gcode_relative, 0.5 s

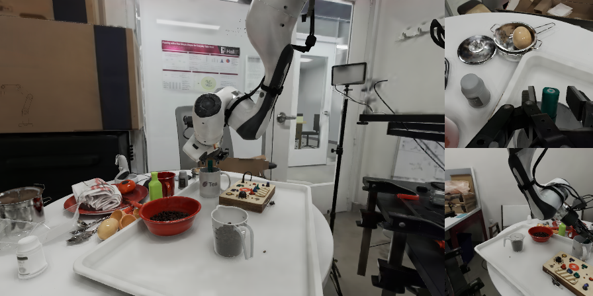R 702 -243 121, 34 -71 -62, -90 -44 1, 38. Camera 335 482 322, 40 -90 -18, -92 -40 1

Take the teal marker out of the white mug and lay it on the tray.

G91 G1 X0.1 Y0.4 Z-0.5 A0.0 B0.0 C0.0 S37.7
